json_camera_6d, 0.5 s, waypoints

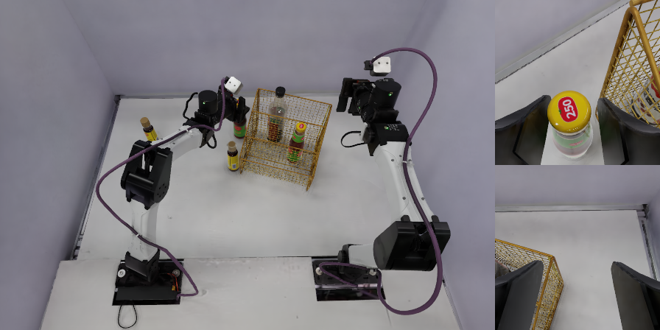R 317 -204 848, 2 -68 73, 100 1 -2, 68. L -21 -218 1038, 63 -55 55, 77 55 -33, 45. Camera 950, 0 -51 -86
{"right": {"position": [0.317, -0.204, 0.848], "rotation": [-0.003, -0.734, -0.679, 1.000, 0.013, -0.020], "gripper": 0.068}, "left": {"position": [-0.021, -0.218, 1.038], "rotation": [0.125, -0.630, -0.767, 0.767, 0.551, -0.328], "gripper": 0.045}}

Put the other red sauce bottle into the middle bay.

{"right": {"position": [0.317, -0.204, 0.848], "rotation": [-0.003, -0.734, -0.679, 1.000, 0.013, -0.020], "gripper": 0.068}, "left": {"position": [-0.024, -0.219, 1.040], "rotation": [0.123, -0.640, -0.758, 0.780, 0.535, -0.325], "gripper": 0.000}}
